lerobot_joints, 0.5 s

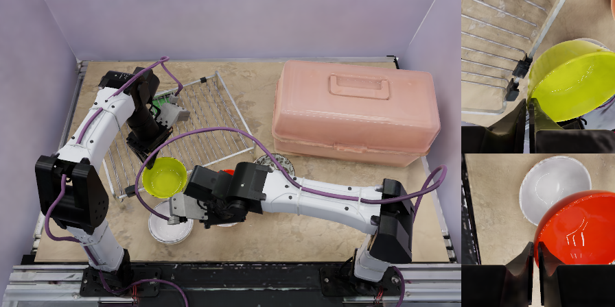R joints 73 98 88 -61 6 -27, 136 25 158, 17 27 -95, 97 12 21, 4. L joints -13 101 92 -84 10 26, 269 227 158, -10 -16 -98, -62 -76 19, 5. Camera -148 5 966, 48 2 -88, 0 -100 -2
{"right_j1.pos": 72.9, "right_j2.pos": 97.9, "right_j3.pos": 88.1, "right_j4.pos": -61.2, "right_j5.pos": 6.0, "right_j6.pos": -27.3, "right_grip.pos": 5, "left_j1.pos": -12.9, "left_j2.pos": 100.8, "left_j3.pos": 92.2, "left_j4.pos": -83.8, "left_j5.pos": 10.1, "left_j6.pos": 26.0, "left_grip.pos": 5}

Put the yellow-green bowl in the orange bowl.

{"right_j1.pos": 73.2, "right_j2.pos": 97.8, "right_j3.pos": 85.8, "right_j4.pos": -58.1, "right_j5.pos": 5.9, "right_j6.pos": -27.5, "right_grip.pos": 0, "left_j1.pos": -12.9, "left_j2.pos": 100.8, "left_j3.pos": 92.2, "left_j4.pos": -83.8, "left_j5.pos": 10.1, "left_j6.pos": 26.0, "left_grip.pos": 0}
